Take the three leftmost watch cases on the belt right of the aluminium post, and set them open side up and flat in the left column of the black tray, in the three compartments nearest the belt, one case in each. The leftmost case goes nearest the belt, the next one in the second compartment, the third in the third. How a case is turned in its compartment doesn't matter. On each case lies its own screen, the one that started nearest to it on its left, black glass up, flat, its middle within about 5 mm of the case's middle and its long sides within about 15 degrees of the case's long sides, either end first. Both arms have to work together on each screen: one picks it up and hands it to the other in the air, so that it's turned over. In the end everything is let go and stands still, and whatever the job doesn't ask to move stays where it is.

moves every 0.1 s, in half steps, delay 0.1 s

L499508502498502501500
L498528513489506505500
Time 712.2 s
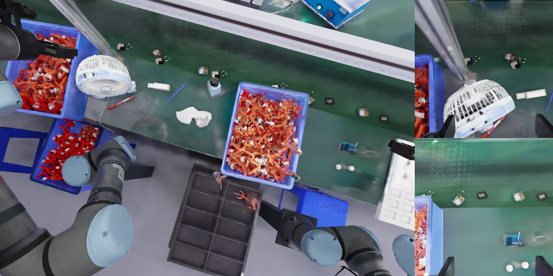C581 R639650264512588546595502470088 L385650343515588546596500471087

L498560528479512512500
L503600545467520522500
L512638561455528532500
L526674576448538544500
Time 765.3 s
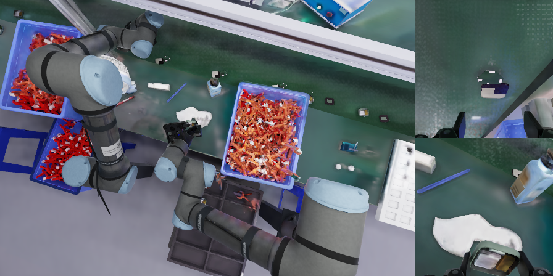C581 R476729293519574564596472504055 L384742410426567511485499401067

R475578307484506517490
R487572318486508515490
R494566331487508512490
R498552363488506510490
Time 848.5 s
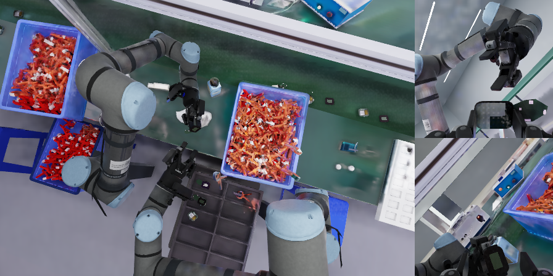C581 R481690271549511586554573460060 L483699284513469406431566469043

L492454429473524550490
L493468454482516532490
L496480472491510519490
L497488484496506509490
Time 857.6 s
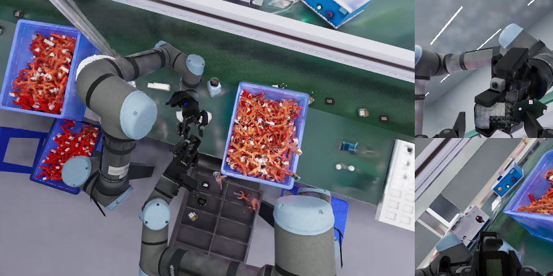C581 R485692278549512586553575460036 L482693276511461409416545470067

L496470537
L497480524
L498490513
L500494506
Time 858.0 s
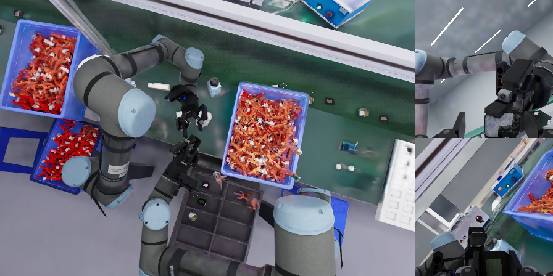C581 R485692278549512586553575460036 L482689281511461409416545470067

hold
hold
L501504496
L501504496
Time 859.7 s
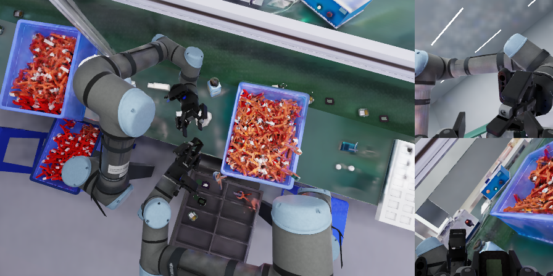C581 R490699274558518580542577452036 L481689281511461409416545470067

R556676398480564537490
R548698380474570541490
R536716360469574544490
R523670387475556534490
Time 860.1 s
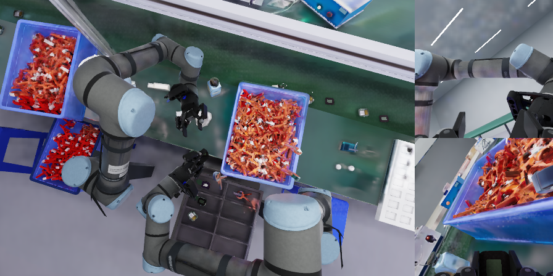C581 R496721262572535559514576437036 L481689281511461409416545470067

R509676374471558536490
R495682360468560539490
R478698338460566543490
R476658367466554535490
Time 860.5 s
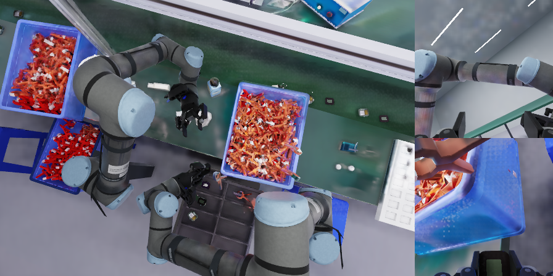C581 R497742246577554534485568428036 L481689281511461409416545470067

R460658357463556536490
R446654349459556539490
R429656335454558543490
R414650327448558544490
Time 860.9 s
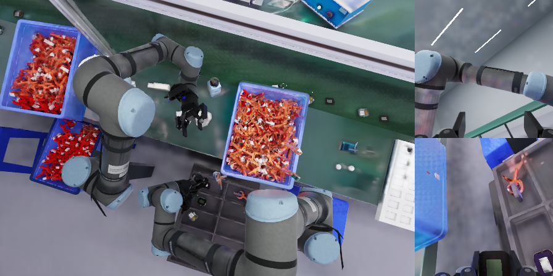C581 R492761228572569506457551425036 L481689281511461409416545470067

R405634330446556545490
R401612339446552543490
R403588353449546540490
R411568372454540534490
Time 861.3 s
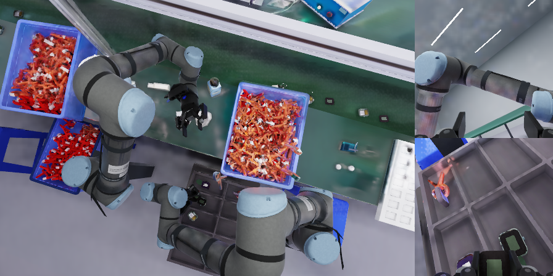C581 R480777208555579475433524430036 L481689281511461409416545470067

R423548393460532528490
R438534416467526522490
R455522440475518516490
R472516462484512511490
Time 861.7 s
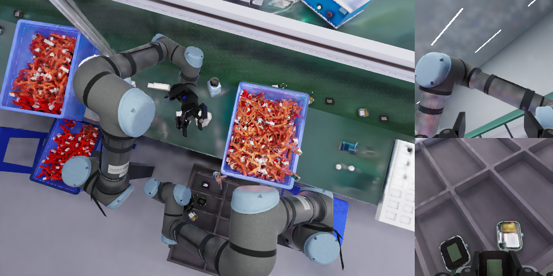C581 R472782197542580457423506436036 L481689281511461409416545470067

R486510479491506505490
R495508489495504504490
R498506494
R501506498
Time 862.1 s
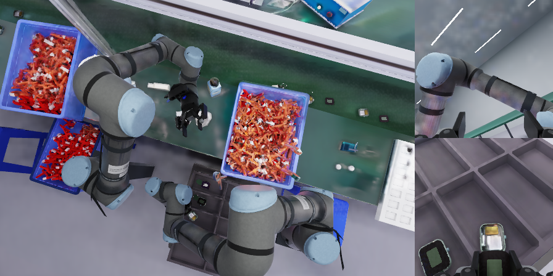C581 R469783193538579451421500439036 L481689281511461409416545470067

R504506499
R504504499
R504504499
hold
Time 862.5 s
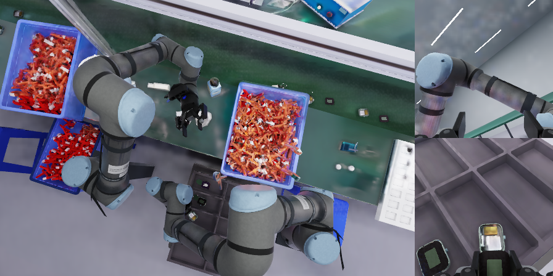C581 R469783193537579451421500439036 L481689281511461409416545470067

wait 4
R505502490500498500490
R511504480500496500490
R517508472
R521510465500494500490
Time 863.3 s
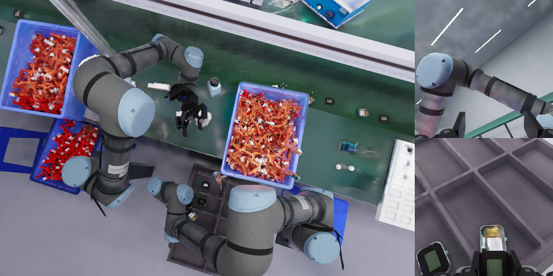C581 R470784192538579451421500439036 L481689281511461409416545470067

R522510462500494500490
R522508460500492500490
R522506460501494502490
R521512465
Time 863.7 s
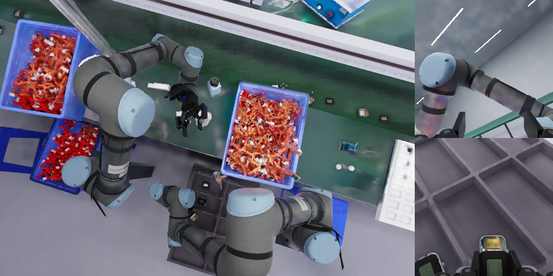C581 R473786187540578452423500437036 L481689281511461409416545470067

R520518467
R517522472
R514528477
R511534482
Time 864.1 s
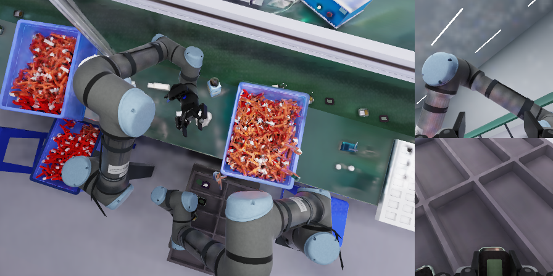C581 R476788184539579453423500436036 L481689281511461409416545470067

R509532487
R506526492
R503518495
R501514496
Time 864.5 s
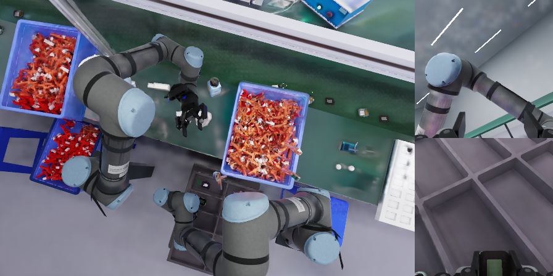C581 R477792182539579453423500436036 L481689281511461409416545470067

R499508498500498500514
R499504498500498500508
R499502498500498500508
R498500499500500500508
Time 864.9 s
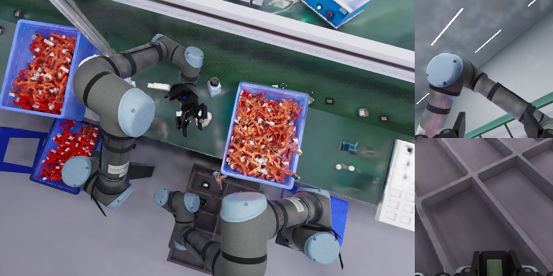C581 R477793182540579453423500436040 L481689281511461409416545470067

R498480499
R498460499
R493436506500500500517
R487414512500500500517
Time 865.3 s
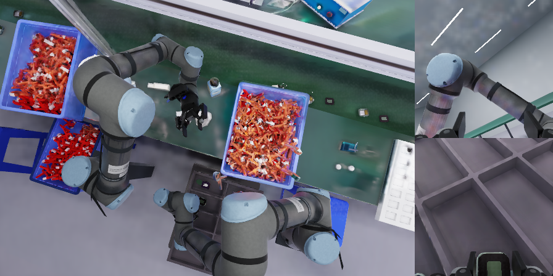C581 R477791182540579453424500436043 L481689281511461409416545470067

R486398537506500507540
R483386563514502513540
R483378584520502517530
R487374598525504520527
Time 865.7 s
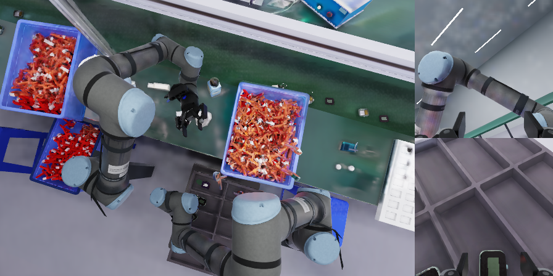C581 R475779187538581456424500436075 L481689281511461409416545470067

R491372605527504521512
R494370608528506523500
R499368611530506525500
R501368610530506525500
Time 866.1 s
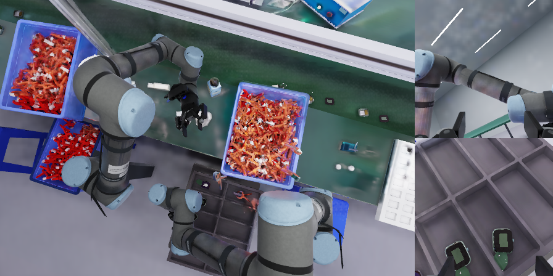C581 R474764199529589465422500437088 L481689281511461409416545470067

R504398584522506519500
R502430558516504512500
R504460534509502508500
R503478518
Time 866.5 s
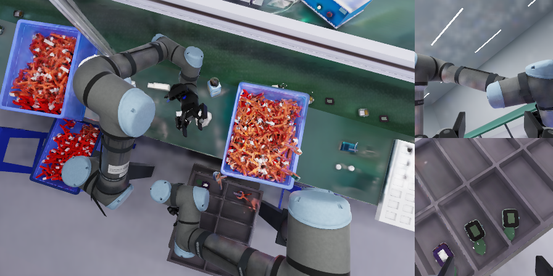C581 R474752209522593472421500438088 L481689281511461409416545470067

R503488510
R502492506
R499496502
hold
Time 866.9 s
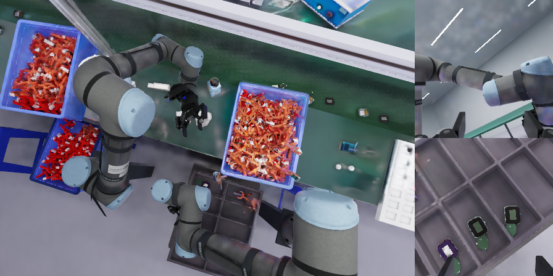C581 R474751210521594473421500438088 L481689281511461409416545470067

hold
hold
hold
hold
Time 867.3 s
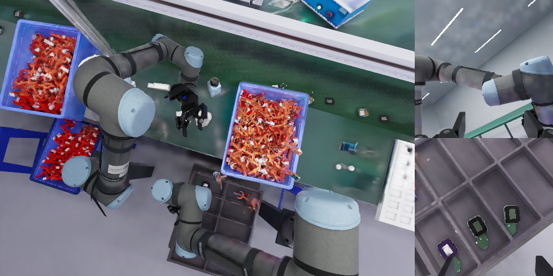C581 R474751210521594473421500438088 L481689281511461409416545470067

hold
hold
hold
hold
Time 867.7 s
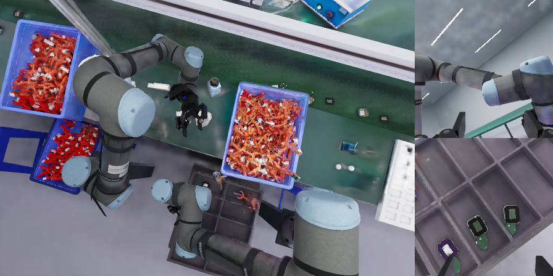C581 R474751210521594473421500438088 L481689281511461409416545470067

hold
hold
hold
hold
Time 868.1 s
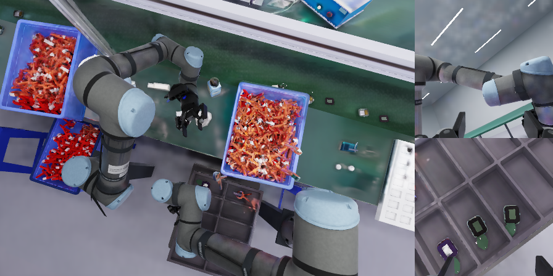C581 R474751210521594473421500438088 L481689281511461409416545470067

done
